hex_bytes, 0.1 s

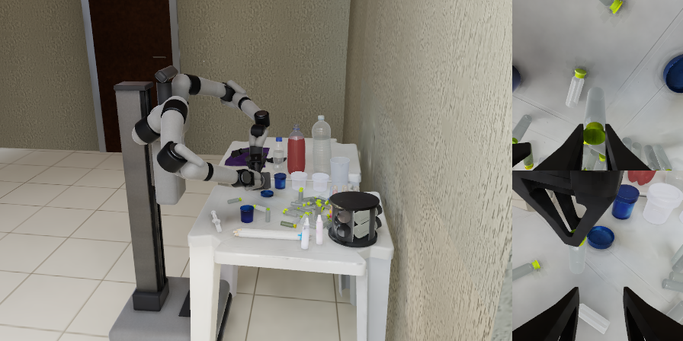R 18 693 1751, 13 43 89, 99 -11 -9, 34. L 0 686 1821, 0 100 0, 34 1 94, 16. Camera 832, 0 34 94, 100 0 0

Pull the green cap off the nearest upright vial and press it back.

7B97847BF83F72D7C89738757C28847F77FF7FEE58
